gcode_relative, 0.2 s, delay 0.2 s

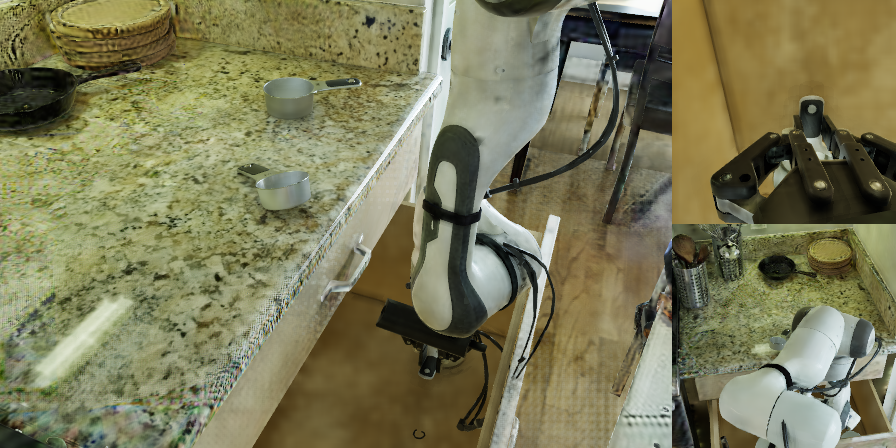R 397 -188 -387, -1 -2 -100, 99 10 -2, 26. Camera 159 443 379, 45 -67 -59, -83 -56 0

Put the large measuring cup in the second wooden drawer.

G91 G1 X0.0 Y0.0 Z0.0 A-0.1 B-0.3 C-0.2 S44.0
